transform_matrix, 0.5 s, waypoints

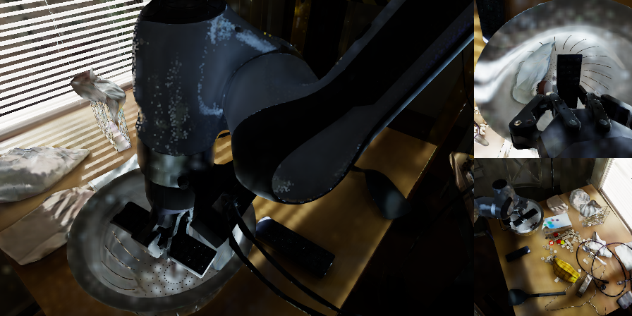R 645 222 119, 16 0 -99, 23 97 4, 44. Camera 477 476 529, 19 -74 -65, -97 -26 1
matrix: -0.960 0.225 0.164 0.645 0.228 0.974 0.000 0.222 -0.160 0.037 -0.986 0.119; gripper: 0.044

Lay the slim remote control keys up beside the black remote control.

matrix: -0.965 0.223 0.140 0.632 0.226 0.974 0.003 0.221 -0.136 0.034 -0.990 0.133; gripper: 0.004
